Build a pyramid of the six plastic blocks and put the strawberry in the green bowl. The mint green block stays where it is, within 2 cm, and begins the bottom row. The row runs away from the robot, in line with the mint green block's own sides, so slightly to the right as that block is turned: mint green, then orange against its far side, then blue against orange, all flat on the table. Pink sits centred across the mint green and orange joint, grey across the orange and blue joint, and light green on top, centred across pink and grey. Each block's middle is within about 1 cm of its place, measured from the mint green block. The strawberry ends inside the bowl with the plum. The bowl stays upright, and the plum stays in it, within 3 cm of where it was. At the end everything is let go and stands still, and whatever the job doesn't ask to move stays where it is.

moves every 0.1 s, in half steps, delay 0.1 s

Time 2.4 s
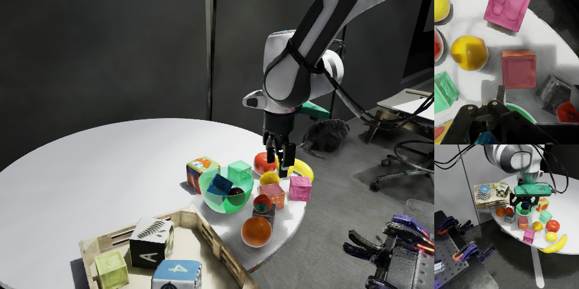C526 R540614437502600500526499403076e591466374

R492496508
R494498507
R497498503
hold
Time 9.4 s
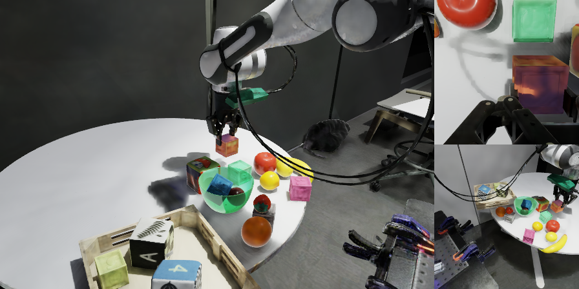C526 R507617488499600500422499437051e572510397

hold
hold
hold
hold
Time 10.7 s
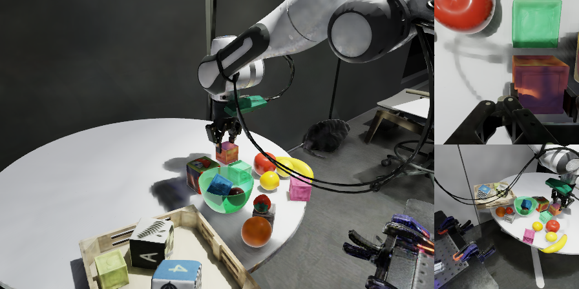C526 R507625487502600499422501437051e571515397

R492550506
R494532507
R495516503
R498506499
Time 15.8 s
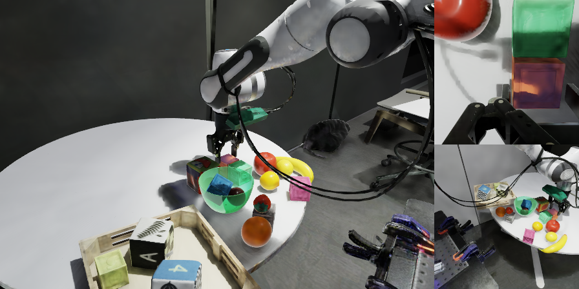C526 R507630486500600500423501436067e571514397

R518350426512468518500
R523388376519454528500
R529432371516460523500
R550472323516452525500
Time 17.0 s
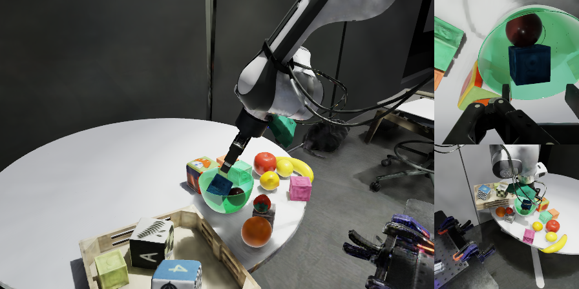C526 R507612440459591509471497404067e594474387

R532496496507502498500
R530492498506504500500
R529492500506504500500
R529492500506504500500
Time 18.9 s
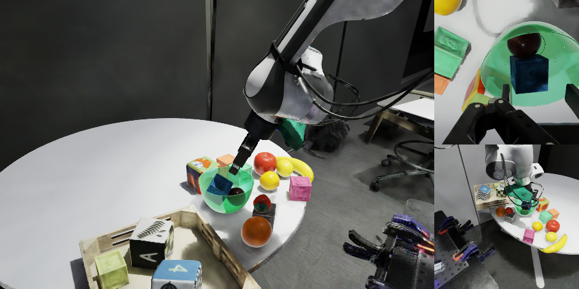C526 R512611438459590513470500405068e596472386

R454552508507502527506
R442580513510504538500
R442592515508504531500
R441594519502502521500
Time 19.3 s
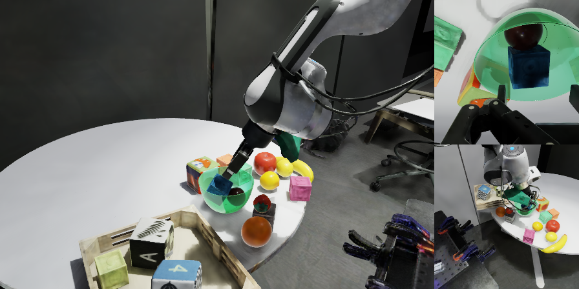C526 R507617438448583518469502405075e599482398

R447574519501502513500
R450550515502500509500
R461526512502498507500
R471514507
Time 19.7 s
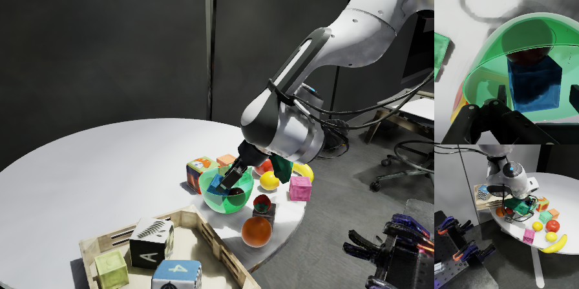C526 R503626440445581519467499405075e600495407

R480508505
R484508504
R485508502
R489508501
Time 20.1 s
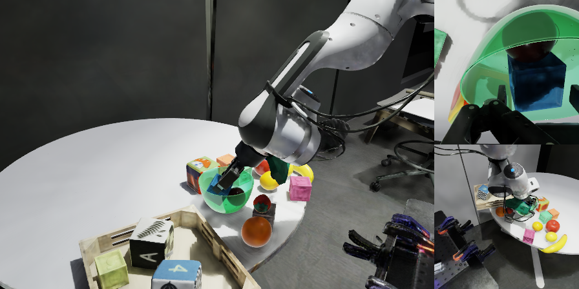C526 R501626441444580519468500405075e600497408

R494508500
R498506501
R501504502
hold
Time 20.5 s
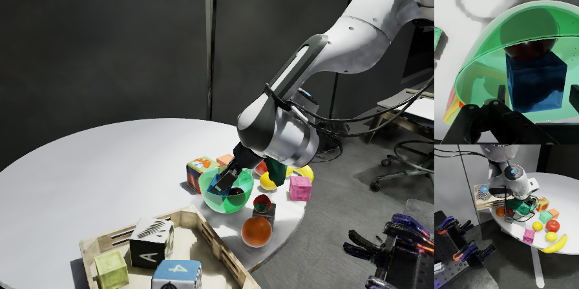C526 R499628440443580518469500405075e600498409

hold
hold
hold
hold
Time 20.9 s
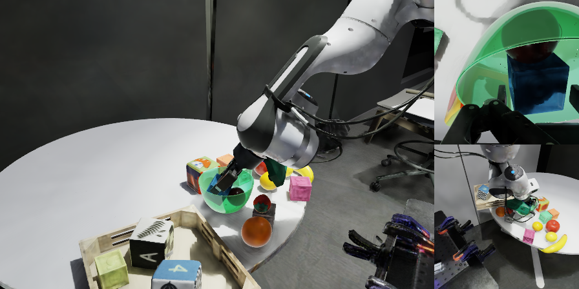C526 R499628441443580519469500405075e599498409

hold
hold
hold
hold
R502498499501500498460
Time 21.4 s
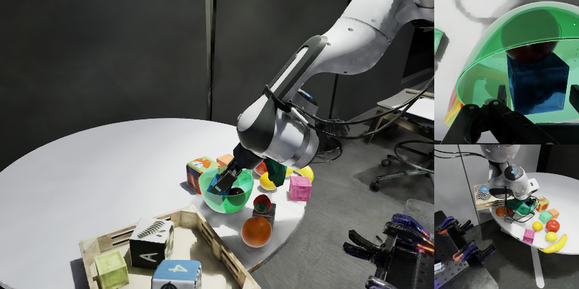C526 R499628441443580519468500405075e599498409

R502498499501500498460
R501498498501500498460
R501498498500500500460
R502498499500500500460
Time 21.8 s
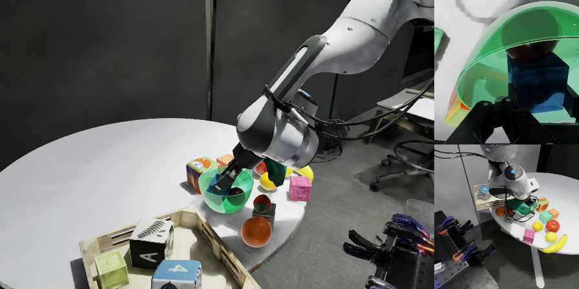C526 R499628441443580519469500405053e599498408

R502500499498500499460
R510486494498500499460
R515472492498500499460
R525432490
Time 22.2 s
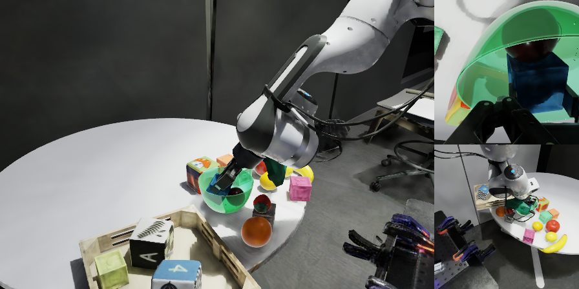C526 R499627441443580519468500405053e599497408

R532396488
R529374500495506495490
R522368510489510489490
R514398547482520481490
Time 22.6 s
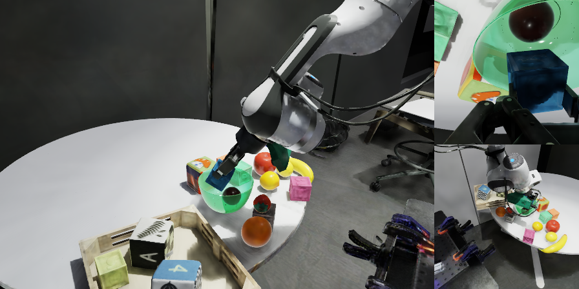C526 R502613443444580521465501406053e600485400

R505426549486518482490
R491448572484522481490
R481466561485520486490
R478490596481528480490
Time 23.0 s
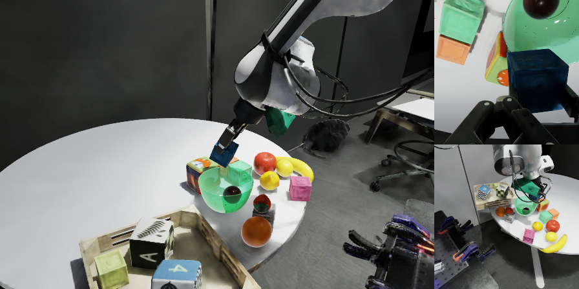C526 R503601454455587522455499411053e593473386

R481506576483520485490
R478518610481526478490
R475532638478532473490
R471544668476536467490
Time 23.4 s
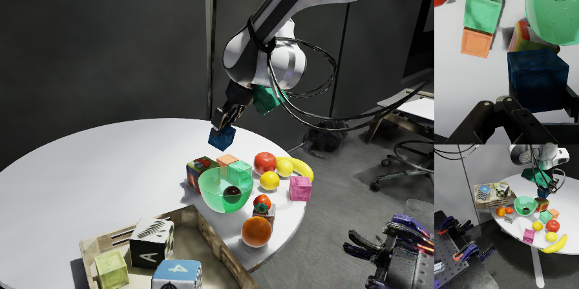C526 R502596468466592520441496420053e584476381

R469550637483526472490
R466570632483524472490
R471578592487516480490
R472584596485518479490
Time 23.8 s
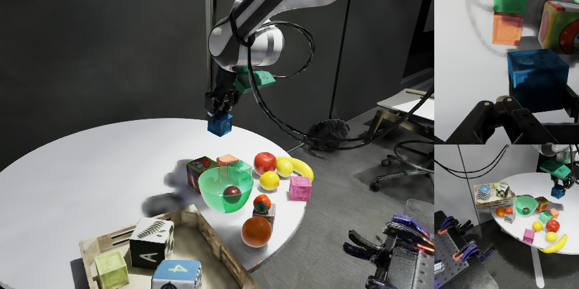C526 R499597487480597516428497431053e576488387

R477580585487514480490
R480598573488512482490
R485618564490508485490
R493620542492504490490
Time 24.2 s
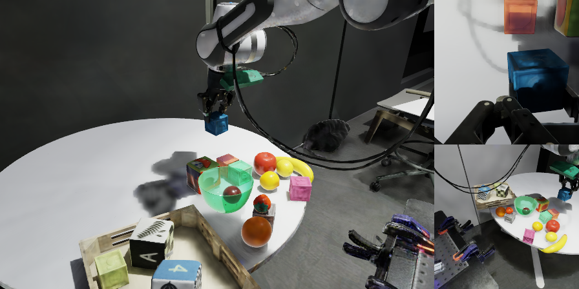C526 R497601495488598514423499437053e572502393

R502612523493500494490
R506586510495498496490
R508560502495496496490
R506542502494496498490
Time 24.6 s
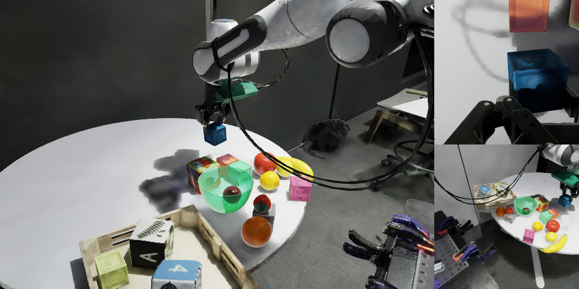C526 R496612499491599513421501439053e571516397

R506536500494496498490
R511540499495496496490
R512544495493496496490
R511540497495498496490
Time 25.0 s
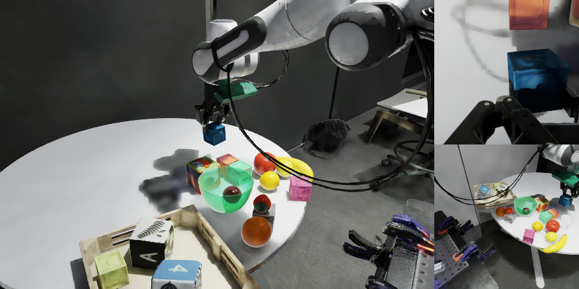C526 R496612499491599513421501438053e571517397

R505528497
R499512498
R497500497
R497492497
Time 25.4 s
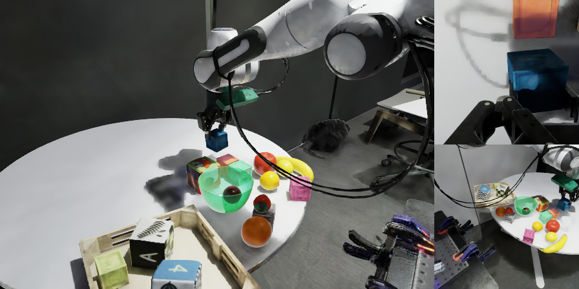C526 R497618499492599511421501438052e571521399

R499492498
R501496498
R503498497
R503500497
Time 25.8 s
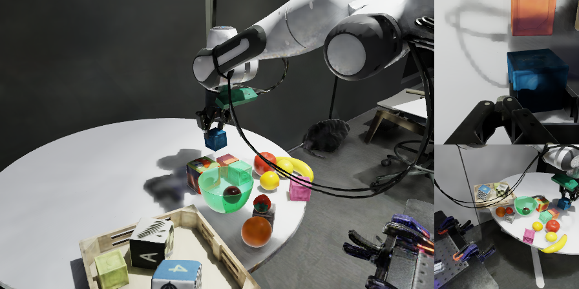C526 R496617499492599511422501438052e571521399

R503500497
R503500497
R503500497
R503500497
R500518500494500507490
R496534501491502512490
R495560505488502513490
R492580508490502514490
R487582509494502513490
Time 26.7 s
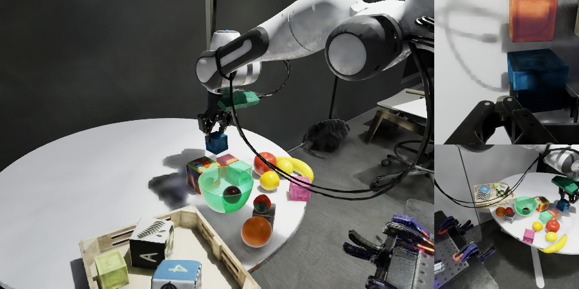C526 R498622499489599506421495438052e573525401

R483576508497502512490
R481554503499502510490
R481536503502502509490
R483518502504502509490
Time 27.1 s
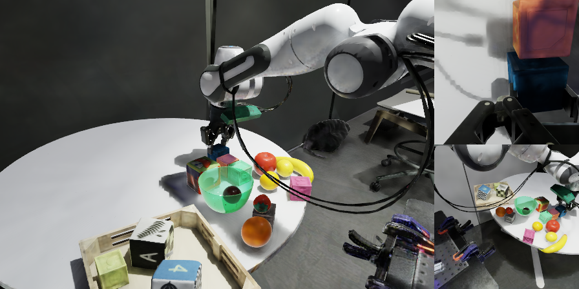C526 R499632498488599504421493439052e574532402

R485510500504502509490
R490508497504502507490
R496506493502502507490
R496502491500502506490
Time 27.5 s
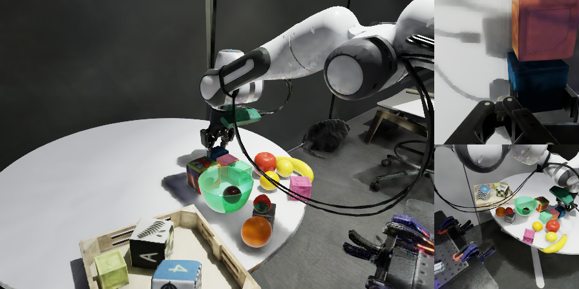C526 R498633498487599505421492439052e574532402

R497498489
R494496490
R493496494
R493498494
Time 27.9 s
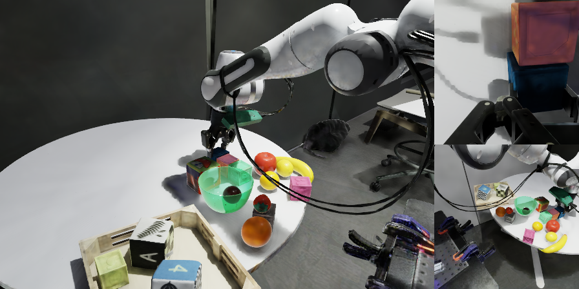C526 R499634497486599504421492439052e574530402

R493498496
R493500496
R494498498
hold
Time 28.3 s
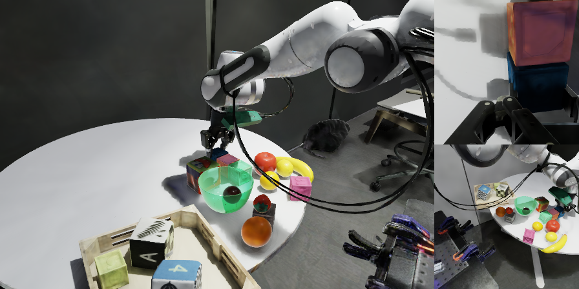C526 R498634496484599504421490439052e574529402

hold
R503498503
R503500503
hold
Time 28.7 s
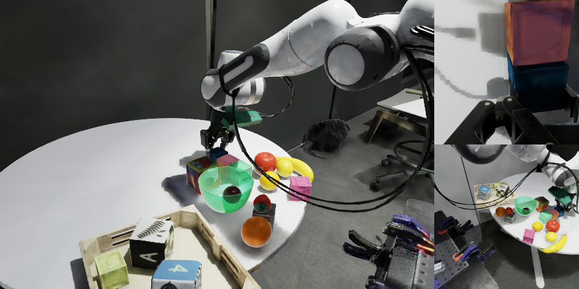C526 R498633496484599505421490440052e573528401

hold
hold
hold
R498502501502500501516
R498502501502500501516
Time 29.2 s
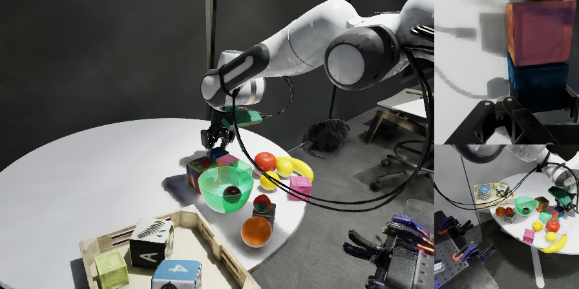C526 R498633497484599505421490439052e573527401

R500502500500500500516
R500502500500500500509
hold
hold
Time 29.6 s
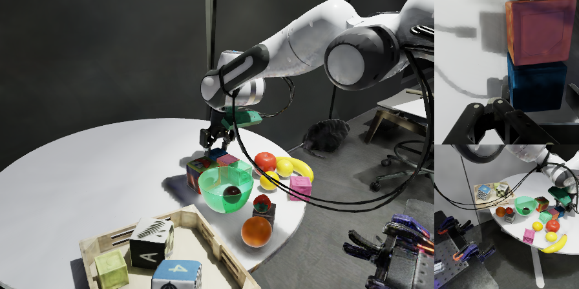C526 R498633497484599505421491439068e573527401

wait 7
R507486496
R515470492
R520426489
R523384484
R521350468497508497500
R524336451495514495500
